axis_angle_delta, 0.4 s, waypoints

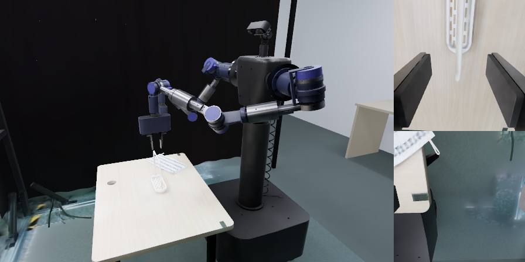R 414 -481 193, -1 0 -100, -2 -100 0, 90. L 552 -10 254, 0 1 -100, -100 -7 0, 42. Camera 746 1147 763, -32 -88 -34, -94 34 0

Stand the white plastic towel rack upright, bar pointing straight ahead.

right position: 0.0 0.0 0.0
left position: 0.0 -2.4 -4.9; rotation: -0.09 -0.15 -0.98 1.2; gripper: 4.2
